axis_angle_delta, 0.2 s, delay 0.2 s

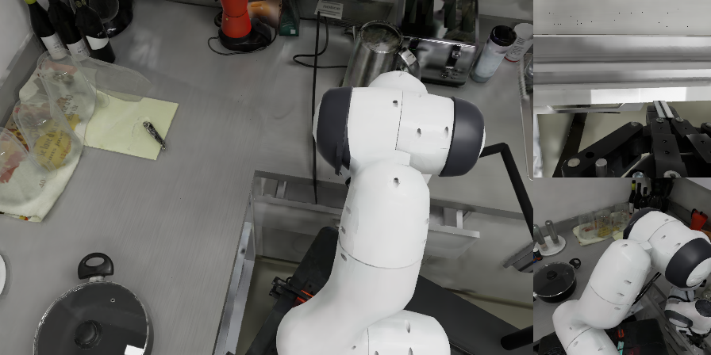R 450 33 15, 14 -7 -99, 34 -93 12, 0. Camera -174 62 1142, 42 25 -87, 52 -85 0

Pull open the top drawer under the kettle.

position: 3.6 2.1 -2.5; rotation: -0.86 -0.51 0.00 6.8
